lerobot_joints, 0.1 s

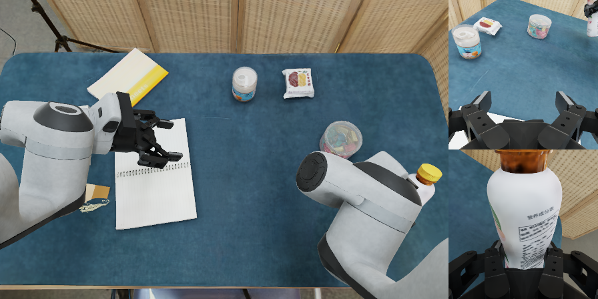R joints -5 1 6 -150 -66 123 65, 392 -390 134, -1 -76 -64, -83 -35 44, 46. L joints -22 9 26 -137 -79 124 82, 513 129 159, 21 -76 -61, -91 -38 15, 85. Camera 234 -14 824, 37 3 -93, 7 -100 -1
{"right_j1.pos": -5.1, "right_j2.pos": 1.1, "right_j3.pos": 6.5, "right_j4.pos": -150.4, "right_j5.pos": -66.3, "right_j6.pos": 123.4, "right_j7.pos": 65.3, "right_grip.pos": 54, "left_j1.pos": -22.5, "left_j2.pos": 9.5, "left_j3.pos": 25.6, "left_j4.pos": -137.2, "left_j5.pos": -78.6, "left_j6.pos": 123.7, "left_j7.pos": 81.5, "left_grip.pos": 100}

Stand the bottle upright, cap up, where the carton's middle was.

{"right_j1.pos": -5.8, "right_j2.pos": 0.8, "right_j3.pos": 5.7, "right_j4.pos": -151.5, "right_j5.pos": -71.9, "right_j6.pos": 122.9, "right_j7.pos": 74.5, "right_grip.pos": 35, "left_j1.pos": -26.2, "left_j2.pos": 7.7, "left_j3.pos": 22.6, "left_j4.pos": -139.4, "left_j5.pos": -82.2, "left_j6.pos": 130.6, "left_j7.pos": 85.4, "left_grip.pos": 100}
